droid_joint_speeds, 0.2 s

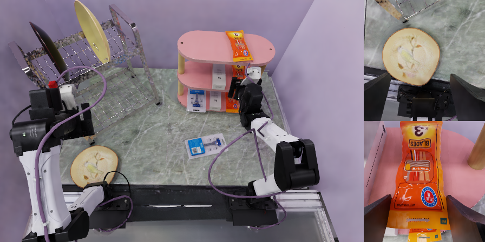R joints 8 84 48 27 13 1, 457 -273 216, 98 -8 -16, -8 -100 1, 70. L joints 9 57 90 -84 -1 0, 174 338 316, 62 11 -78, 17 -99 0, 77. Camera -172 13 941, 52 -2 -85, -1 -100 2

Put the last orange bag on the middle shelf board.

[0.00, 0.05, -0.06, 0.09, -0.01, 0.01, 0.37, 0.00, 0.00, 0.00, 0.00, 0.00, 0.00, 0.11]
